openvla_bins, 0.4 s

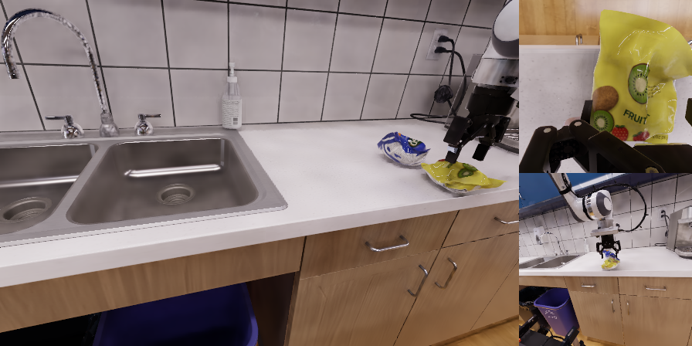R 476 -27 588, -6 90 44, -95 8 -30, 87. Camera 469, 5 -89 -45

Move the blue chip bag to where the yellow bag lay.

110 87 143 130 84 106 255
